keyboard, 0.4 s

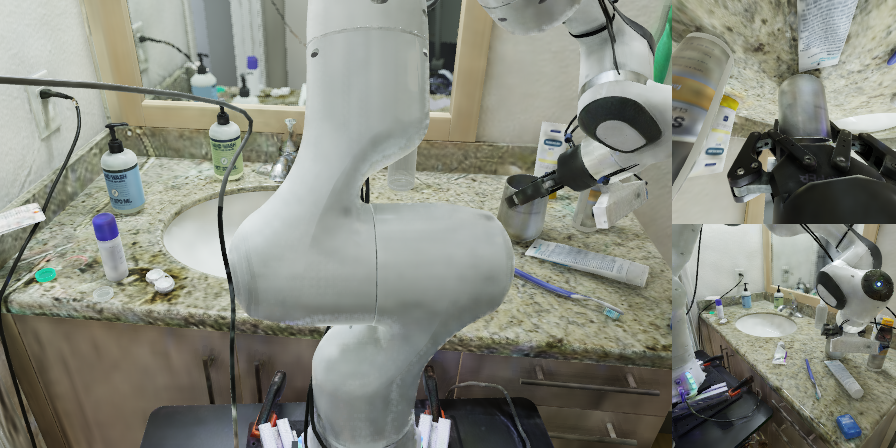R 350 495 896, -44 71 55, -78 0 -63, 81. Camera 577, 0 53 85, 100 0 0

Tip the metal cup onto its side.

> a6 r19 s1 k3 q1 l3 x41
